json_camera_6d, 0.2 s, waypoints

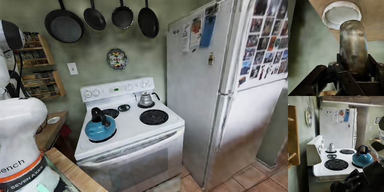R -834 127 884, 1 31 95, -100 9 -2, 45. Camera 502, -8 -93 -37
{"arm": {"position": [-0.834, 0.127, 0.884], "rotation": [0.094, 0.946, -0.312, -0.996, 0.092, -0.020], "gripper": 0.045}}

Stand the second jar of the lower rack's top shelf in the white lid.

{"arm": {"position": [-0.827, 0.130, 0.903], "rotation": [0.097, 0.945, -0.312, -0.995, 0.096, -0.019], "gripper": 0.005}}
